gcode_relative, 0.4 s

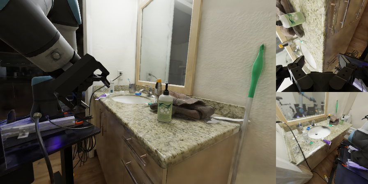R 518 17 145, -25 74 -63, -25 -68 -69, 85. Camera 846 -189 217, -61 78 -15, 79 62 4

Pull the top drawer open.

G91 G1 X2.0 Y-3.7 Z-3.1 A0.4 B-0.2 C-0.7 S84.9
